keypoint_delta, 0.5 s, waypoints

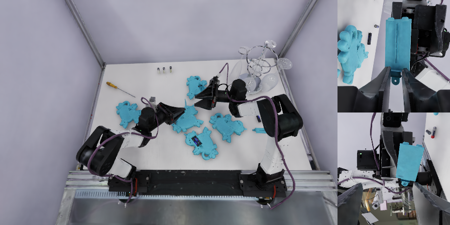R 87 757 487, -99 2 16, 0 100 -8, 57. L 11 780 447, 72 18 67, 8 -98 18, 14. Camera 934, -6 87 49, 100 6 0

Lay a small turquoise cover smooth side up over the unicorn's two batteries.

R496500501500493495499502491 L502488503495489501500462510
